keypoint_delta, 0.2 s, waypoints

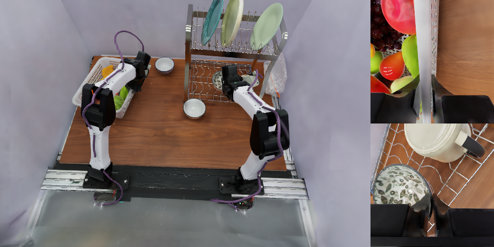R 244 782 603, 41 67 62, 42 46 -78, 6. L -265 826 625, -33 86 38, 87 43 -23, 12. Camera 916, 2 89 46, 100 -2 0

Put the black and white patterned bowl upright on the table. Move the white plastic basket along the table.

R501505501505501494499495504 L499489500487490512508500505
